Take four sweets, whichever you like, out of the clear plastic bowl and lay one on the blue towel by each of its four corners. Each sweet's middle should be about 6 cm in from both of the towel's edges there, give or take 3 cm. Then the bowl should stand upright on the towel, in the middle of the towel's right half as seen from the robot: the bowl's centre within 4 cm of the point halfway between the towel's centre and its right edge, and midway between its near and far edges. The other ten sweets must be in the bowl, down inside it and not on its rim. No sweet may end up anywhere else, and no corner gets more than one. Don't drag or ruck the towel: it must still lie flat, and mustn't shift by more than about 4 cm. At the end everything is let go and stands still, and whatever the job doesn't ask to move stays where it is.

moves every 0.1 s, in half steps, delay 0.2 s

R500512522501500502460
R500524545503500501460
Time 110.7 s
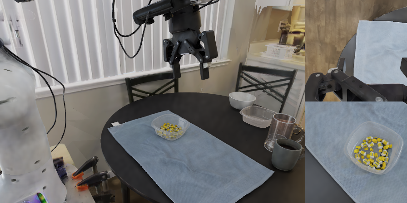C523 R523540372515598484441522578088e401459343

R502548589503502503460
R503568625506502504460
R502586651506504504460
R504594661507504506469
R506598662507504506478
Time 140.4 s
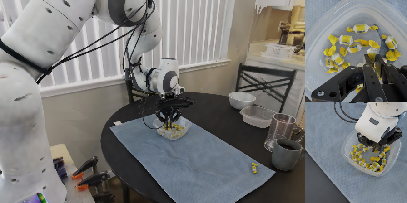C523 R520633476503600501400503499014e471492400

R504416330497548508490
R507450305497554510490
R510472295498558507490
R509490300502560506490
R508500308503562503490
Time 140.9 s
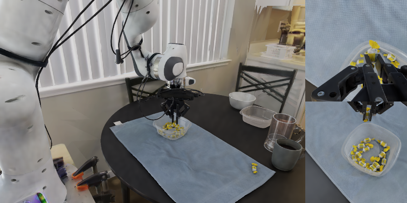C523 R526617454502600499404502527014e464477388

R509510315503562503490
R511514320503562503490
R515520325503562501490
R518524328504560500490
R519530330504558500490
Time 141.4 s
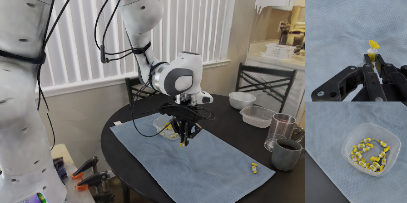C523 R532620417501600498421502561014e463471376

R520536332504556500490
R522546344504552500490
R522558357504548500490
R519566388503542503490
R516572413503536503490
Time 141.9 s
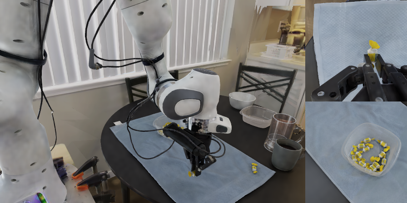C523 R537626384501600498447502585014e467472368

R514566452503524503490
R514560482504514500490
R515552499504508500490
R513546506504504500490
R512532508
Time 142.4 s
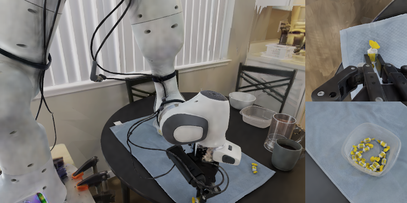C523 R538636368500600498462502593014e474477364

R510522509
R510512509
R508508510
R508506510
R505506509
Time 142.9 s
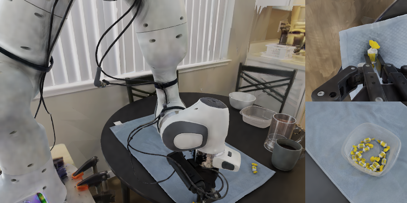C523 R539640368500600498463502593014e478480365

R505506507
R503506503
R502504499
hold
hold
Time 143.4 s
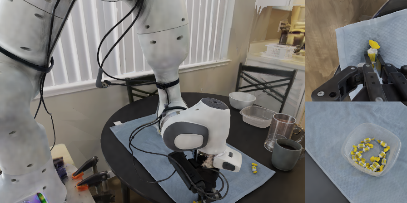C523 R539641369501600499465501594014e479481364

hold
hold
hold
hold
hold
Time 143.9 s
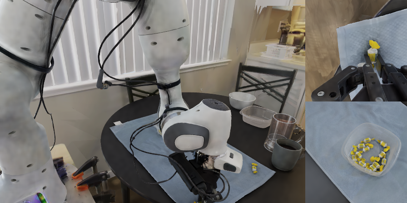C523 R540641369500600500464500593014e479481364

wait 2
R498498501498500501514
R498498501498500501513
R498496501498500501513
R500494500500500500506
R500472500
R500450500
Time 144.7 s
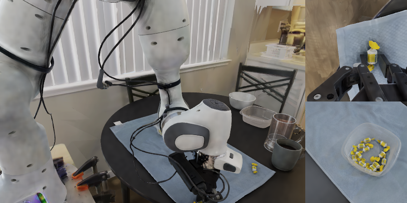C523 R539642369499600500464500593027e479481364

R497426525500504500500
R491408550499508498500
R479408602499512498500
R466416641497516499500
R458432666497518499500
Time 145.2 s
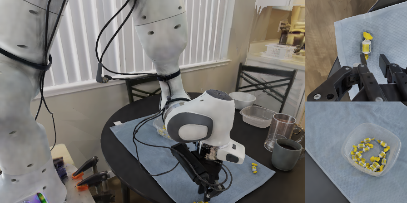C523 R541634373499600500465500594027e474477365

R457446673497520499500
R460460669497522499500
R468470664497524499500
R477476665497526499500
R482482667497526499500
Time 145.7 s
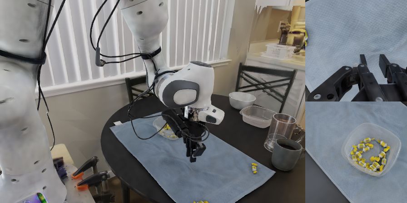C523 R534623407499600500473499596027e464472376

R486490670497526499500
R487500674497526499500
R490510675497526499500
R490516677496526500500
R495520662496524500500
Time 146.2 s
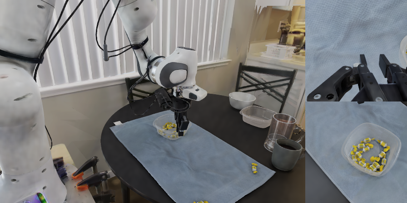C523 R528618440499600501487499599027e460474387

R499522650496522500500
R507522615497518497500
R511522586497518497500
R516522547497512497500
R519518521497510497500
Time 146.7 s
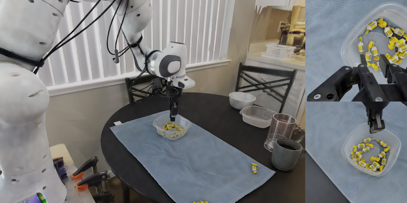C523 R523618469499600501498499600027e459481399

R519516504497506497500
R516514498495506498500
R514512497495504498500
R512512498
R510510498
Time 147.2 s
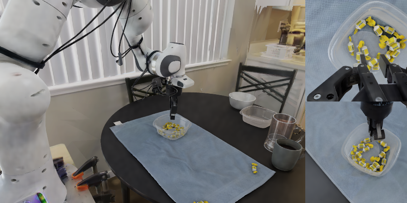C523 R524619473499600501501499600027e460484402

R507508497
R504506499
hold
hold
hold
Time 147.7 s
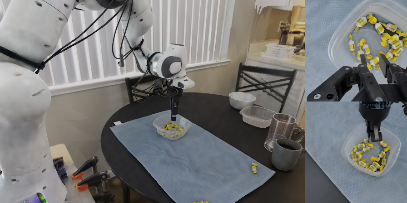C523 R525620473499600499503501600027e461485403

hold
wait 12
R495500481479498502495
R491502465455496500495
R493518464461496500500
R498538479475498497500
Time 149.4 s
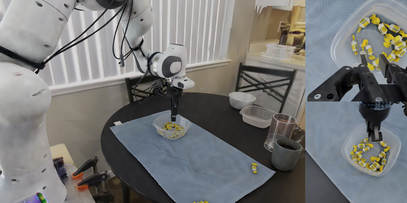C523 R524620470499600493502507600024e461486404

R504566488490500497500
R511584483
R514580491
R515572499
R513560506
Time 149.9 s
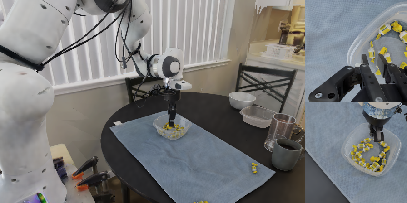C523 R522626464498598479500521598022e459489408

R514550510
R514546510
R514544510
R514544508
R514546508
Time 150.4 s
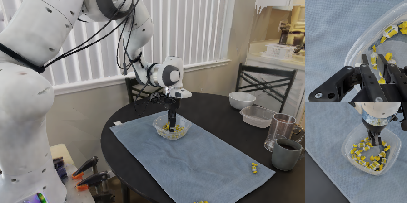C523 R522634462499598478500522598022e461493410

R514538508
R512530510
R513522512
R513516512
R513516512
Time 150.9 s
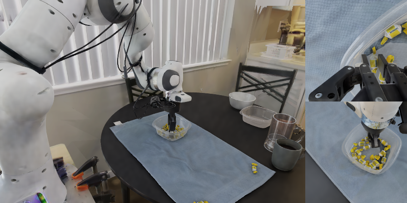C523 R522638462499597478500522597022e462495411

R511514511
R507512508
R504508505
R500502504
hold
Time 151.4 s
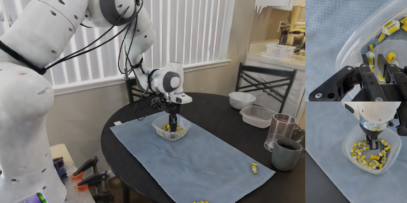C523 R524640463500598479501521598022e463497412

R496498501
hold
hold
hold
hold
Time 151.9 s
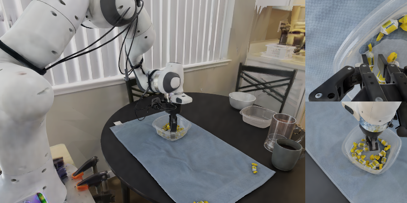C523 R524640463500598480501520598022e463497412

R497498499498500501478
R497498499498500501478
R499498498498500501481
R499498498498500501488
R499498498498500501488
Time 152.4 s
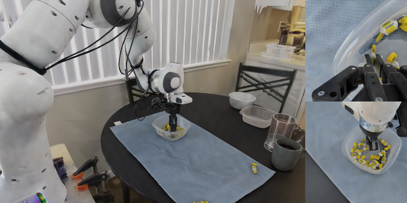C523 R524640464500598480501520598012e463497412

R499498498498500501488
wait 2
R498480501
R500464504
R499430520502500499490
R497400531504500500490
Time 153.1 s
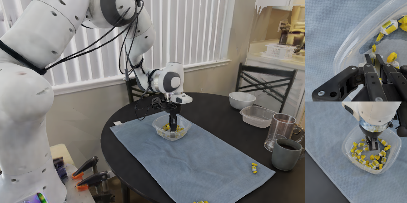C523 R524640464500598479501521598012e463497412

R490388568507500502490
R485388600509500501490
R479412636511500502490
R477438659513502501490
R476472674514502503490
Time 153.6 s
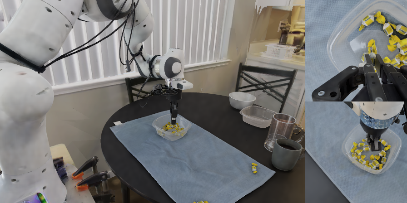C523 R525624474500598483500517598012e461493410

R482500684514502503490
R486532689514502503490
R492554692514502503490
R494584669514502503490
R495606650516500502490
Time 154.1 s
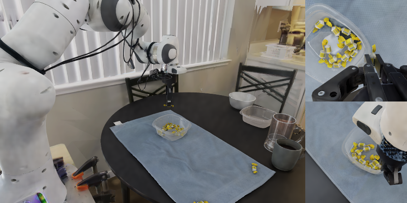C523 R521616503501600490501510600012e460503417

R500608613516500502490
R504600584518500502490
R502576557513500501490
R498558539510500503490
R492542531508500503490
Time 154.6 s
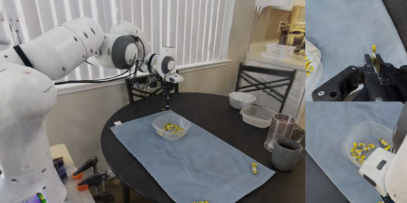C523 R521633521501600495501505600012e462531425

R488536526508500503490e496574500
R487526522506498504490
R486516518506498504490e496538500
R487510518506498504490e496526500
R487506516506498504490
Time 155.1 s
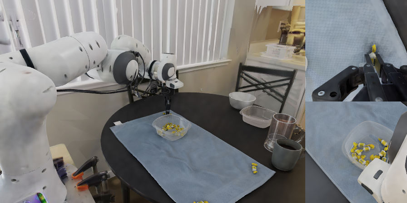C523 R522640524501600497502503600012e462543425

R487504516506498504490
R486506514504498505490
R487506511
R490506508e496510501
R493506505
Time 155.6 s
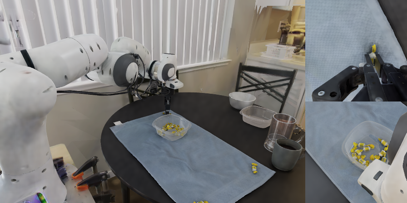C523 R521640525500600499503501600012e462545425

R496502501
hold
hold
R503498497
R503498497
